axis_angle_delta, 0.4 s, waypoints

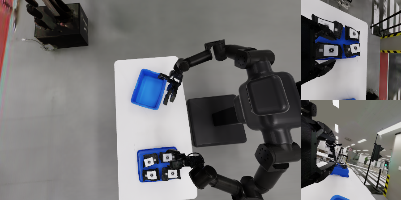R 424 -96 253, 38 92 14, 34 0 -94, 91. L 457 273 146, 57 1 -82, 2 -100 0, 80. Camera 559 103 1282, -2 -23 -97, -100 8 0

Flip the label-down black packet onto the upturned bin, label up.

right position: 0.0 0.0 0.0; gripper: 9.0
left position: -1.5 0.0 3.3; rotation: 0.15 -0.69 -0.71 0.3; gripper: 8.1
